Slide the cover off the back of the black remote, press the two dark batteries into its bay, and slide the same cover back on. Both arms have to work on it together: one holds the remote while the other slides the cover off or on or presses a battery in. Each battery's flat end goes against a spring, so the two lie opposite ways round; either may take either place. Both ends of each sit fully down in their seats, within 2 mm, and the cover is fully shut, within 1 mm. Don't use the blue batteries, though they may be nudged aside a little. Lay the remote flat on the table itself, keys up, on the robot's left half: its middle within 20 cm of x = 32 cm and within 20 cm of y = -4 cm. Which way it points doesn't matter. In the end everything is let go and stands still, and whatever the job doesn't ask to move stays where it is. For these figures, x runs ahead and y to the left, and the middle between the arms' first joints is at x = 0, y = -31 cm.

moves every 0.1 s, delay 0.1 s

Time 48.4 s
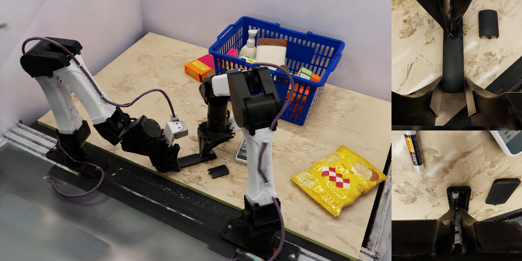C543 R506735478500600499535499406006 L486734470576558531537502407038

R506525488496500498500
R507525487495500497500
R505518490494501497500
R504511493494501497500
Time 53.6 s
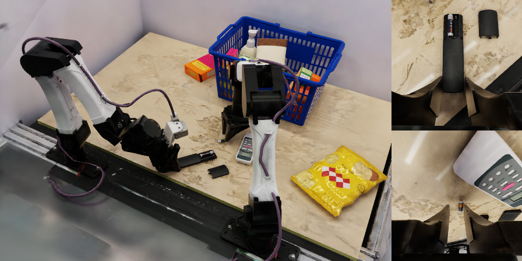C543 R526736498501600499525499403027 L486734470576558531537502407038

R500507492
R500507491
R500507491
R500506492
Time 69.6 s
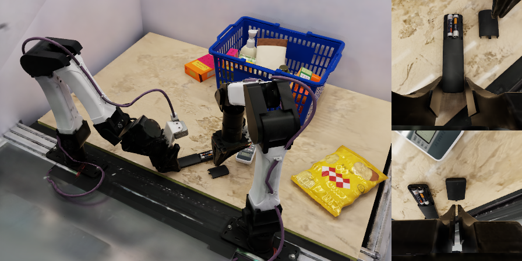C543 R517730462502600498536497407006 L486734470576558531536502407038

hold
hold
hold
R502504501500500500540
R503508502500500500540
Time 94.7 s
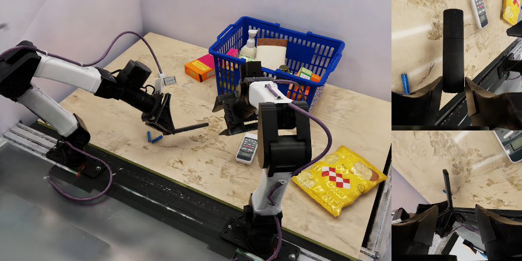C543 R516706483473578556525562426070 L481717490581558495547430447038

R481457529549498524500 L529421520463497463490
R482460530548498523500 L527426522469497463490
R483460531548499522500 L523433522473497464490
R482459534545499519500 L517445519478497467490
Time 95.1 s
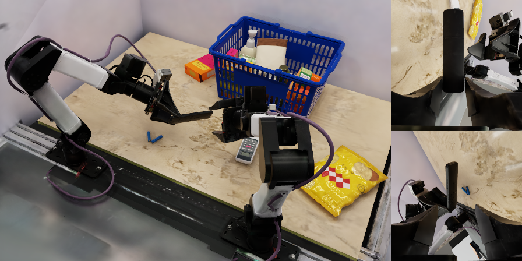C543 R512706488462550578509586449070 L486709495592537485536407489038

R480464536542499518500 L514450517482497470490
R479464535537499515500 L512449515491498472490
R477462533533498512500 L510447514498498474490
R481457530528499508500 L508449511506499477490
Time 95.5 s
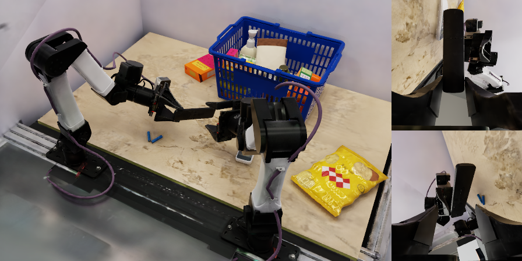C543 R507710498458528586498595468070 L488709498596522483525405517038

R486455527523500506500 L505454508509500480490
R490453525520500504500 L504460507511500483490
R491461521516500503500 L503465506511500485490
R493471513512499502500 L503468506511500487490
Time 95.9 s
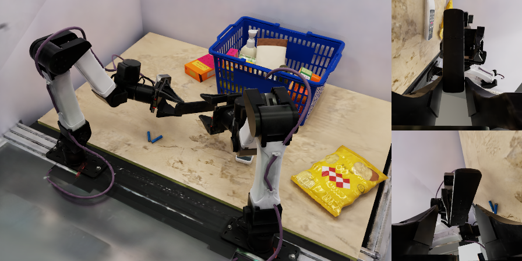C543 R504704504457516589494598479070 L489704498597516483519403518038

R494477508509499502500 L502471505511500488490
R496478506509499502500 L502475504511500489490
R496477505509499501500 L503477504510500490490
R496477505509499501500 L503480503509500491490
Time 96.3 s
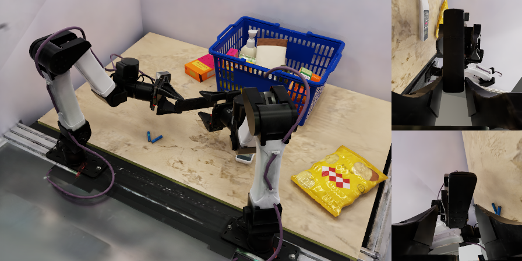C543 R504704505458516589494598480070 L489701499598512484514402516038

R496478505509499501500 L502484503508500493490
R496479505508499501500 L502488503506500495490
R497485503506499501500 L502492503504500497490
R498492501503499500500 L502497502
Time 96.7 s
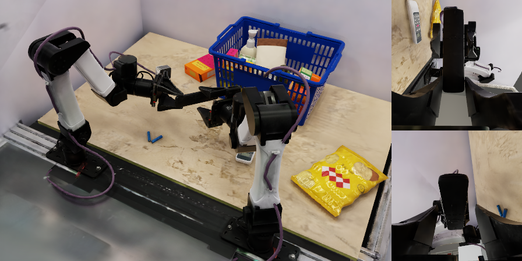C543 R503699507457510590493599486070 L490697500598506484508401509038

R499498499 L501502501
L500504500
L500504500
L500504500
L500504500
L500504500
L500503500
L500503500
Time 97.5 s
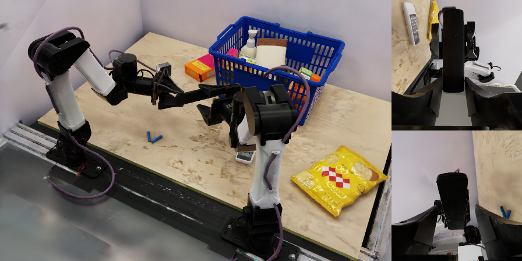C543 R503698507457509590493599487070 L490696500599506484507401508038

L500503500
R500501500500500500460 L500503500
R500501500500500500460 L500503500
R500501500500500500460 L500503500
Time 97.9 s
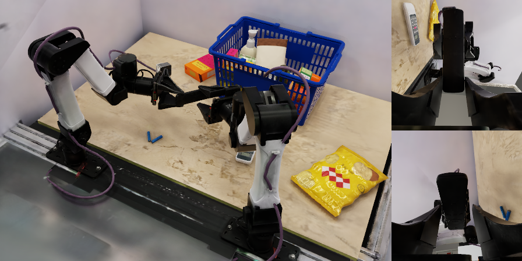C543 R503698507457508590493599488038 L490696500598506484507401508038

R500502499499500500463 L500502500
R500502499499500500463 L500502500
R500502499499500500463 L500502500
R500502499 L500502500
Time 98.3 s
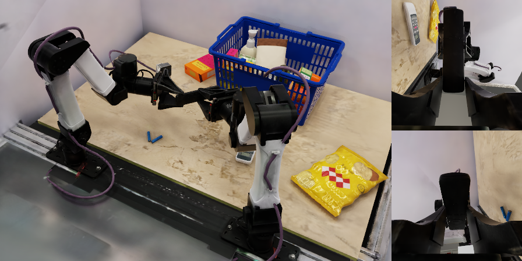C543 R503698507457508590493599487038 L490697500598506484508401508038

R500502499
hold
R500502499
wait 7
L500501500499500501532
L500501500499500501532
L500501500500500501530
R501497500
R501495500
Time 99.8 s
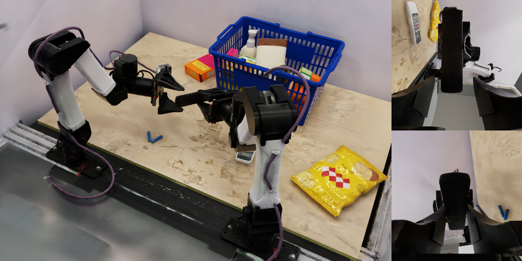C543 R503700507457511590493599485038 L490698500598507484509401510069

R501495500 L500498500
R501495500 L500497500
R501495500 L491496502
R501495500 L482495503
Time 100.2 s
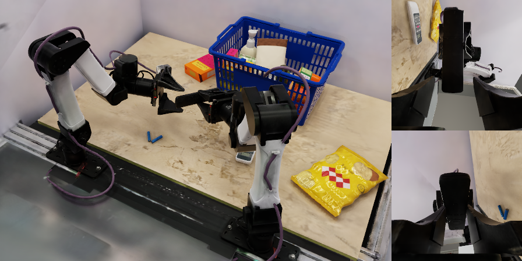C543 R503700506457511590493599485038 L490698500598508484509401510069

R500495501 L459491508505500501500
R500495501 L439490509508501503500
R497497500499499497490 L425489510520503511500
R494500500494497493490 L420491507529506518500
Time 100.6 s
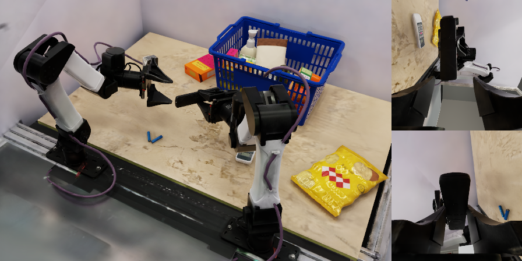C543 R503699506457510590493599486038 L475692508599510494509400498069

R484506499483492483490 L418490505536509525500
R475511500474488474490 L405487508544509530500
R467522499464483466490 L388478511554507534500
R466540492455481460490 L375468511563508537500
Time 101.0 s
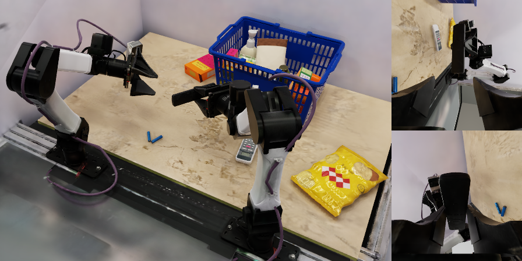C543 R497694509453525585511597478038 L465693516597525499524405479069

R471566485446481454490 L380464503562510537500
R476582479440481448490 L387463495559511536500
R482593476435480444490 L405466484548513532500
R489596469433479440490 L425471476537515526500
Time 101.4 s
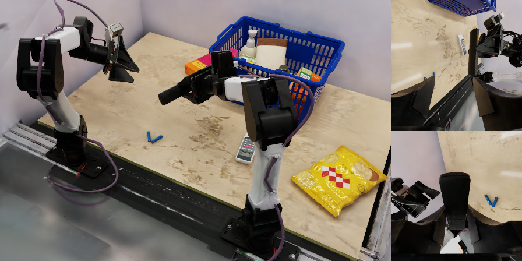C543 R487700512455561565542579455038 L446688525590542515543425450069

R497594463434478440490 L446477471525515520500
R504590459436478441490 L468485469514514513500
R512584454444481449490 L488493472504512506500
R518579450452484457490 L500500478498509501500
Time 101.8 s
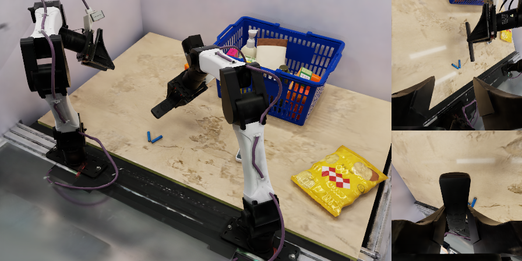C543 R480716516475591533571540442038 L432682522582554520550450430069

R524566447461489466490 L502498486496505499500
R528549448470493475490 L503497492496503498500
R527527456479497483490 L504496494496501497500
R521514472487499489490 L503496497497500497500
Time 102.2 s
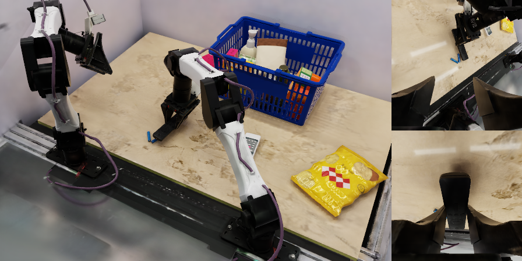C543 R481733508494600507582509444038 L432683519582555515547449428069

R517516477489500491490 L502496498498499498500
R516517478490500492490 L502496500
R514516481491500493490 L502497501
R513514484492500493490 L502498501
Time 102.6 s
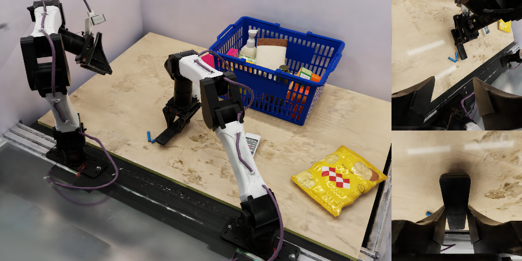C543 R483736506497600503582504444038 L432682518582555514547448429069

R511508487494500494490 L502499501
R511507487494500494490 L502499501
R512507486493500494490 L501499501
R512506485493500494490
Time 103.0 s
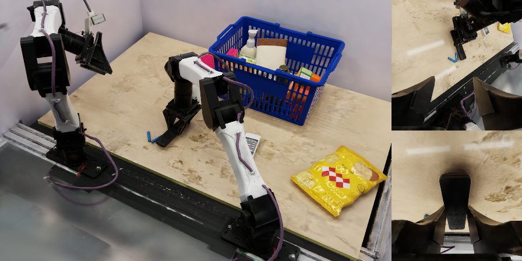C543 R483737506497600504583505444038 L432682518583554514547447429069

R512506485493500494490
R512506485493500494490
R510506485493500495490
R509505486493500496490
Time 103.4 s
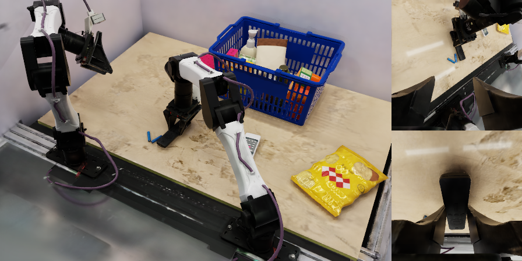C543 R484737506499600504583503444038 L432682518583554515547447429069

R507504488494500497490
R504504491495500498490
R502504495497501499490
R500504499
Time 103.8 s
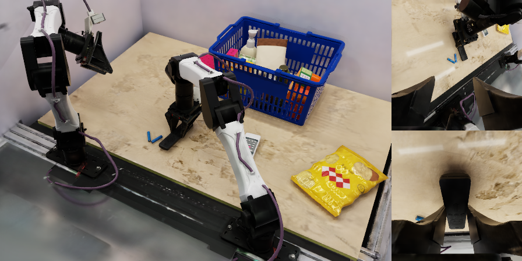C543 R486737502502600499583498444038 L432682518583554515547447429069

R499504501
R499504501
R499504501
R499503501
R499503501
R499503501
R499503501
R499503501
R499502501
R499502501
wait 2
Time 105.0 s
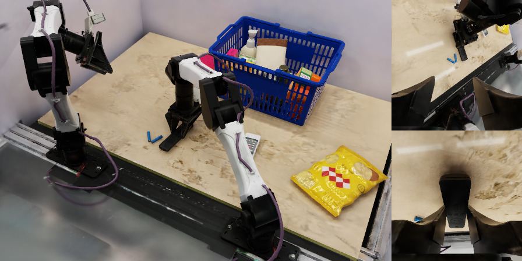C543 R486737502502600499583498444038 L432682518583554515547447429069

hold
R499501501500500500523
R499501501500500500523
R500501501500500500522
R499498502
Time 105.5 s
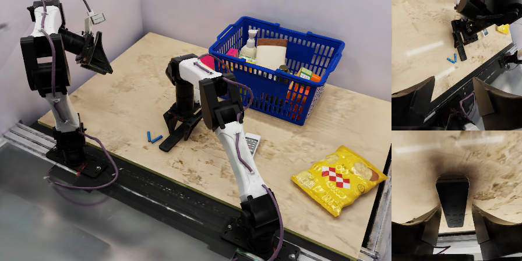C543 R486738502503600496582496443059 L432682518583554514547447430069

R498498502
R498498502
R498498503
R498489502
R498479502
R499460501
R500441498
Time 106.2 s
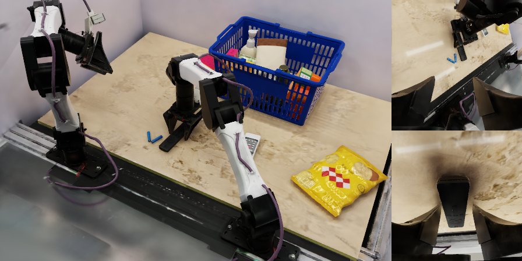C543 R485737503502600498582497443059 L432682518583554514547447430069

R509434481
R518437463
R521455457496499498500
R515455470
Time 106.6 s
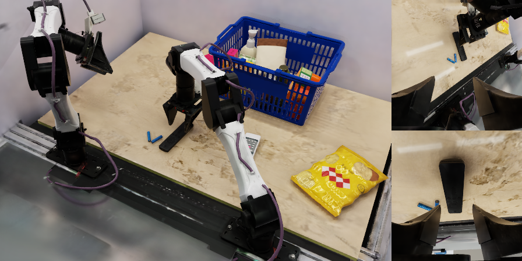C543 R488727497504600494582493443059 L432682518583554514547446430069

R508458486506499502500
R506466490505499502500
R507471489504499502500
R506471491505499502500
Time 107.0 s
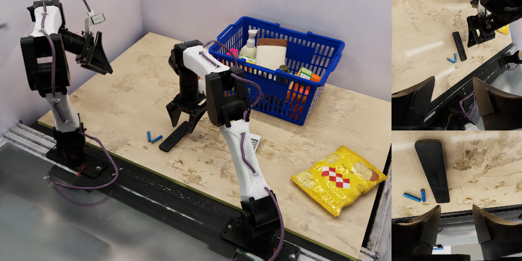C543 R490723493504600493582493444059 L432682518583554514547446430069

R505470493506499502500
R504468497507499503500
R503469499507499503500
R503472499506499502500
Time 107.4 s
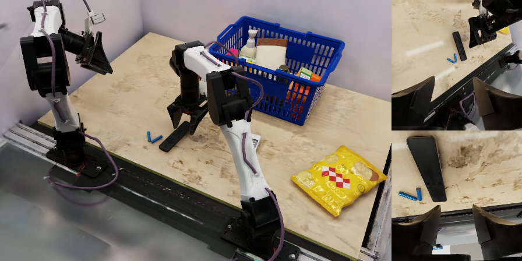C543 R491722492504600493582493443059 L432682518583554514547446430069

R503473499506499502500
R503473498505499502500
R503474498505499502500
R503479499504499502500
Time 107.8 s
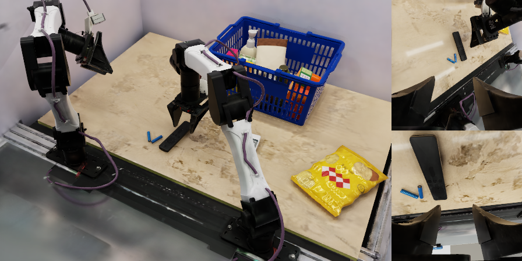C543 R491719492503600496582496443059 L432682518583554514547446430069

R502488499
R502497499
R501504498
R501505498
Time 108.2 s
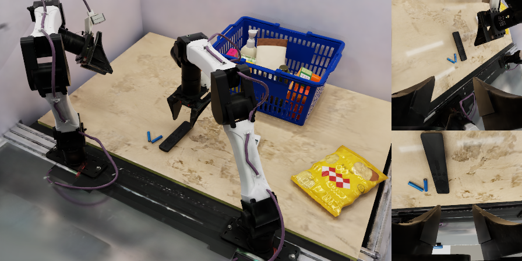C543 R491714492501600500583500444059 L432682518583554514547446430069

R501505498
R501505498
R501505498
R500504498
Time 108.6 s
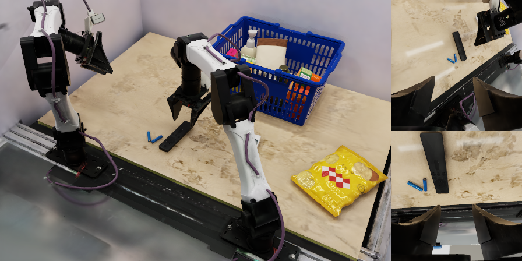C543 R491714492501600500583499444059 L432682518583554514547446430069

R500503499
R500503500
R500503501
R499503501
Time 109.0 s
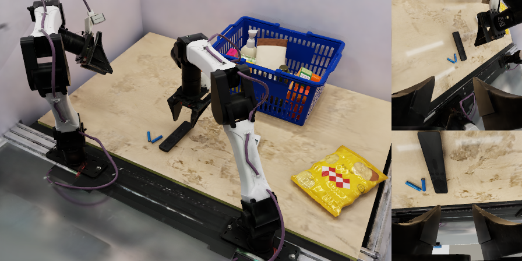C543 R491715491501600499583498444059 L432682518583554514547446430069

R499503501
R499503501
R499502501
R499502501
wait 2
R499498501
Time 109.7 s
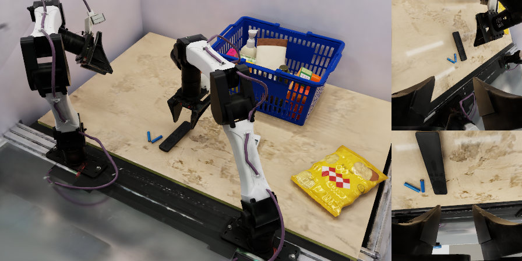C543 R491716491502600498583497444059 L432682518583554514547446430069

R499498501
R499498501
R500498501
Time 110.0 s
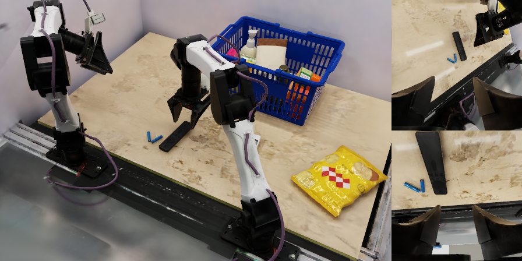C543 R491716491502600498583497444059 L432682518583554514547446430069

done
